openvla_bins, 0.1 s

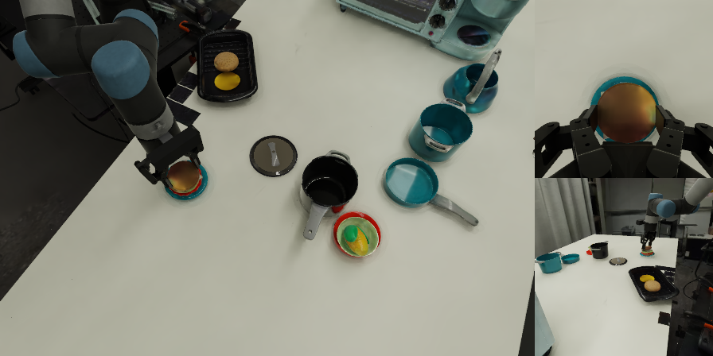R -183 -12 760, 12 54 84, -76 59 -27, 60. Camera 730, -1 -45 -89

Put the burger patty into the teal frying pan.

140 123 118 128 126 124 151
